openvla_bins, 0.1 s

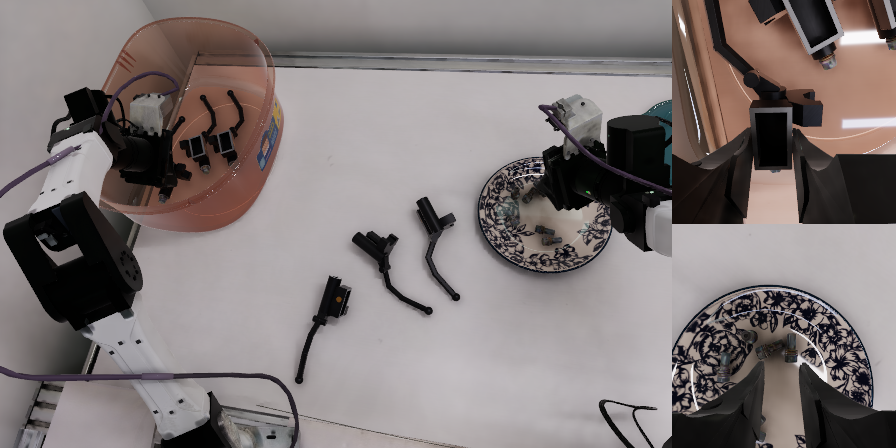R 345 -71 853, -28 -35 89, 88 -47 10, 25. L -323 -89 1001, 22 -5 97, 97 14 -21, 28. Camera 876, -16 -41 -90

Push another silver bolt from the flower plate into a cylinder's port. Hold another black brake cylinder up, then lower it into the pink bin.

128 128 128 128 128 129 73 128 128 128 129 128 128 0
